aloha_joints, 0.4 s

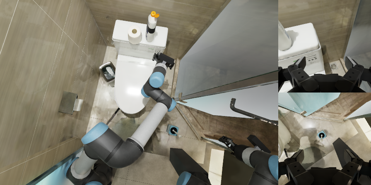R joints -205 -116 116 -90 -90 19, 335 -361 900, 0 0 -100, -69 -72 0, 85. L joints -215 -39 68 -169 -76 -5, 863 -26 769, 75 -24 -62, -36 -93 -8, 85. Camera 496 121 1642, 12 1 -99, 8 -100 0
[-3.761, -0.684, 1.187, -2.946, -1.325, -0.093, 1.00, -3.580, -2.021, 2.025, -1.575, -1.572, 0.324, 1.00]

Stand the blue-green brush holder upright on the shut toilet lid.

[-3.866, -0.486, 1.333, -3.135, -1.515, 0.095, 1.00, -3.580, -2.021, 2.025, -1.575, -1.572, 0.324, 1.00]
